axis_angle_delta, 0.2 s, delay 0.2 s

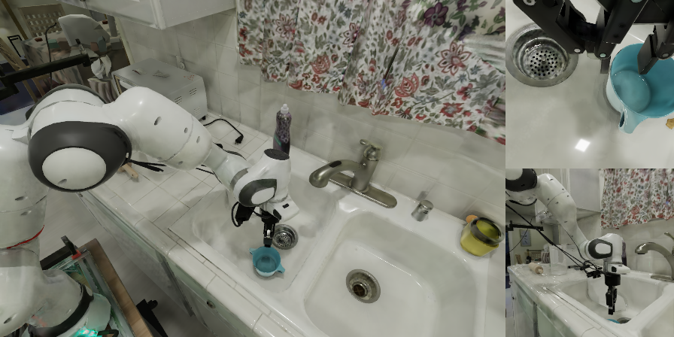R 539 -220 -95, -15 -11 -98, -79 -58 19, 34. Camera 187 -490 687, 51 50 -70, 70 -72 0

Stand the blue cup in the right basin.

position: -0.2 -0.1 -4.0; rotation: -0.05 0.81 0.58 0.2
